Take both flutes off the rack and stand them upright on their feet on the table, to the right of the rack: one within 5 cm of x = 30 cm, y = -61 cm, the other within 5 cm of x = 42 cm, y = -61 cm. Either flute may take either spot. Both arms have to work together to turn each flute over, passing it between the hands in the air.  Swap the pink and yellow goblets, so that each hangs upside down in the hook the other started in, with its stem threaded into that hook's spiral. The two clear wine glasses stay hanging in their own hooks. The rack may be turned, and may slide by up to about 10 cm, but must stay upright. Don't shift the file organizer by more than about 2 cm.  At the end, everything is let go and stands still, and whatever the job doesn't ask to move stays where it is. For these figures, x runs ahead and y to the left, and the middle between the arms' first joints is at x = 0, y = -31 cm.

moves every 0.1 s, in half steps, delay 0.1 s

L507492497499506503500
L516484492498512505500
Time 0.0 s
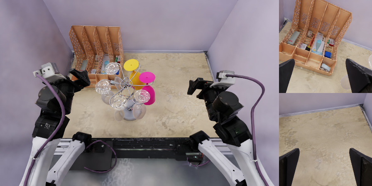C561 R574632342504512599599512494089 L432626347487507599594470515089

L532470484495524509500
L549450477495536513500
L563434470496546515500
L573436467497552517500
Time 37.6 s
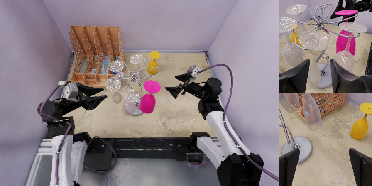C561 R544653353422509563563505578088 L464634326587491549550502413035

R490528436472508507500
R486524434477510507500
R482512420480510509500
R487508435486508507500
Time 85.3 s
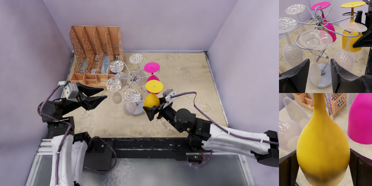C561 R515656326435513575576517563080 L464634326587491549550502413035

R489510510502496508490
R483510510502496508490
R479512512502496508490
R479514508501496506490
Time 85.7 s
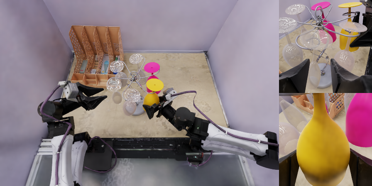C561 R515657329436511576576519562080 L464634326587491549550502413035

R480516505501496506490
R483514501502496508490
R488514497502496508490
R490516494502496508490
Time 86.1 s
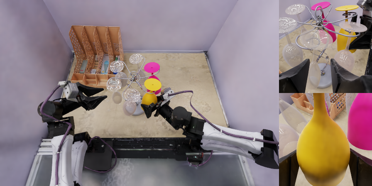C561 R513659330436511576576519562080 L464634326587491549550502413035

R492514493501496506490
R492510493501496506490
R492508493500496504490
R494506492
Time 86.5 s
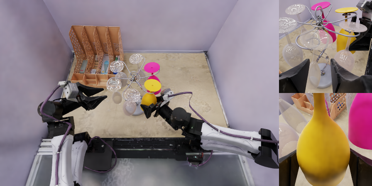C561 R513660330436509576576520562080 L464634326587491549550502413035

R495508494
R495510494
R495510494
R495508494
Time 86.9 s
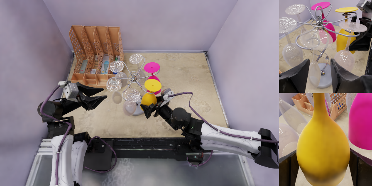C561 R512660330435509576576521562080 L464634326587491549550502413035

R495504494
R496500495
R498500496
hold
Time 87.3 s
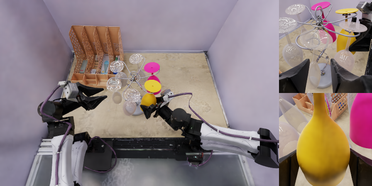C561 R512661330435508575575521563080 L464634326587491549550502413035

hold
hold
hold
R500500500500500500514 L500510504505498497500
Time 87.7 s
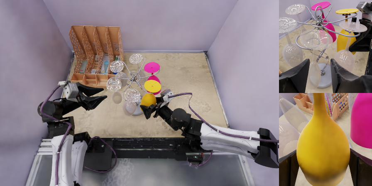C561 R512661330434508575575522563080 L464634326587491549550502413035

R500500500500500500510 L500522509511496495500
R510500489500500500510 L500544518522492490500
R520500477 L501554521531490485500
R530500466 L509548529537488485500
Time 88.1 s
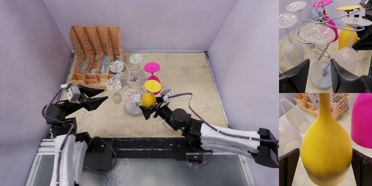C561 R512660329434507574574522564088 L464640327586487550551504414035

R539502466 L517532532543486484500
R544512468498506492500 L529508537539486488500
R548522470497508488500 L533496542531486492500
R550528470496510487500 L527482538527484496500
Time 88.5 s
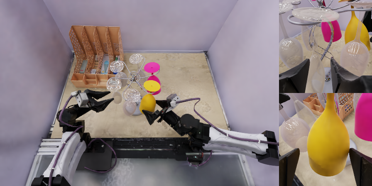C561 R516656321430502572570525567088 L469650331585477548551509414035

R551528473498512486500 L517482536521484497500
R548530479497512484500 L508482530517484499500
R545532487497514484500 L505480524514486498500
R537532498499514483500 L503478516513490498500
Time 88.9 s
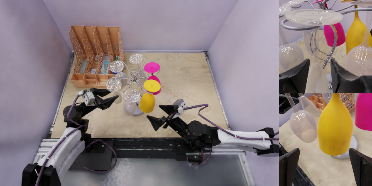C561 R521655314429502571569526568088 L474651335583474550554512416035

R531530501499512483500 L501476511513492498500
R529524500499512485500 L497476508513494498500
R528520498499510489500 L498476505511496499500
R527516496499510489500 L499476503510498497500
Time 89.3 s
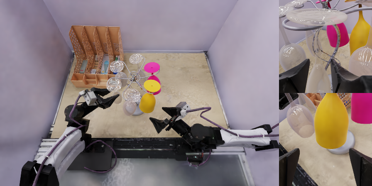C561 R524657312431504572570525567088 L474651337582474551556513418035

R528514498500510491500 L499476503510498497500
R528514498501510488500 L498476501510498497500
R523510502502510490500 L500480500508498498500
R520510508502510490500 L500486500
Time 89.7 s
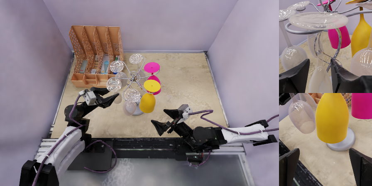C561 R525657310430505572570525567088 L474649337581472552557515419035

R517508512501510493500 L500494500
R514506511501510493500
R514506511501508493500
R513506509501508493500
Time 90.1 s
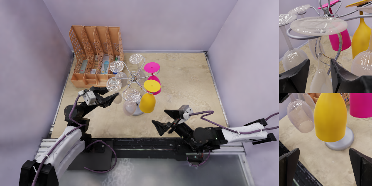C561 R526658310432505573572524565088 L474648337581471551557516420035

R510506506501506493500
R507500505
R504496503
R501492502
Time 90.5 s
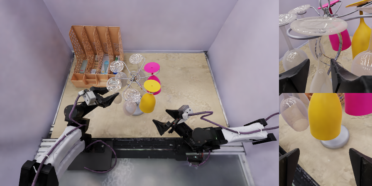C561 R528660311434507575574521563088 L474648337581471551557516420035

R498490501
R497490499
R497494499
hold
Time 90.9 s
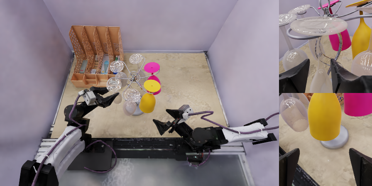C561 R528659311434507575575521563088 L474648337581471551557516420035

hold
hold
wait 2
L502502499498502501465
L502502499500502500465
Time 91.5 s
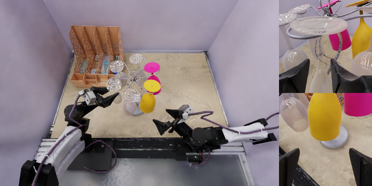C561 R528659311434507575575521563088 L474648337581471551557516419029

L502502499500502500477
L501500497500502500490
L500498496502502499490
L500498496502502499490
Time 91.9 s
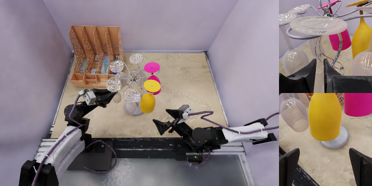C561 R528659311434507575574521563088 L474648337581471551557516419011

hold
L501498497
L501498497
hold
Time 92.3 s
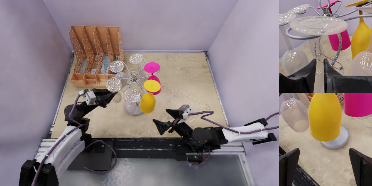C561 R528659311434507575574522563088 L474648337581471551557516419011

hold
hold
hold
hold
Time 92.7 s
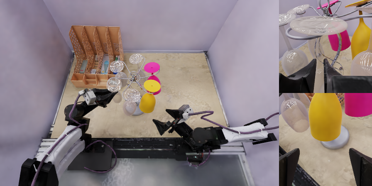C561 R528659311434507575574522563088 L474648337581471551556516419011

L501494502
L502484504
L492482502498496501490
L483480501496496502490
L477482502497494504490
L474488506495494503490
L480496509492494502490
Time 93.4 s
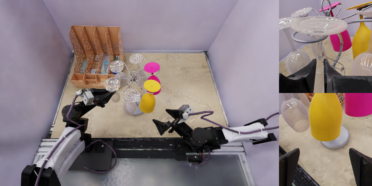C561 R528659311434507575574522563088 L472646337580471552558517420011

L484498512492496502490
L489494514492496502490
L488490517494496501490
L491488518496496500490
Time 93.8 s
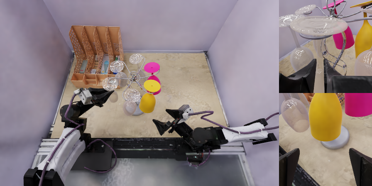C561 R528659311434507575574522563088 L470646338580473554559516421011

L492492520496496500490
L496492520
L498488519
L500484518
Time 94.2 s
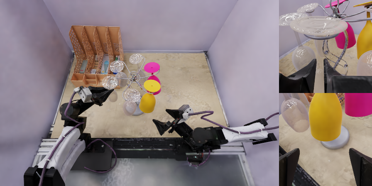C561 R528659311434507575574522563088 L469646339580475555559514421011

L500480518501496497490
L501480517
L502478519503496496490
L504480518503494496490
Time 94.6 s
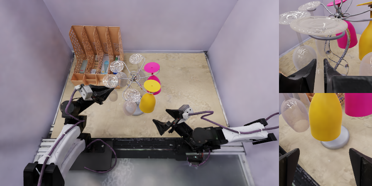C561 R528659311434507575574522563088 L469647341580476556559513421011

L507482519503494496490
L508480516503494496490
L508484516503494496490
L510484515503494496490
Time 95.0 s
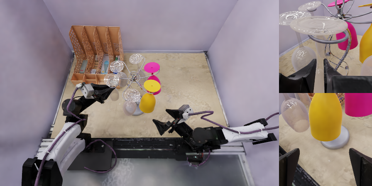C561 R528659311434507575574522563088 L471647343579476556559511420011

L510482515505494496490
L511482513505494496490
L511482513505494496490
L513482509505494496490
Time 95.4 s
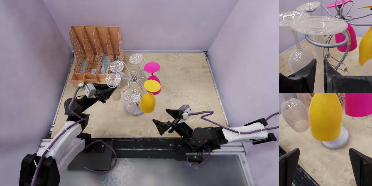C561 R528659311434507575574522563088 L473647343579475555559509420011

L512482507505492497490
L514484507505492497490
L512486507505492496490
L514492507503492496490
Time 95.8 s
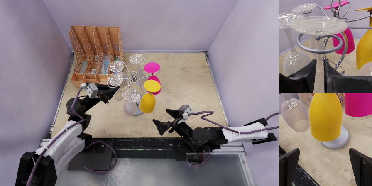C561 R528659311434507575574522563088 L476647343579474555558508419011

L514496507500492496490
L517498503501492497490
L519498502498492496490
L516500497497492499490
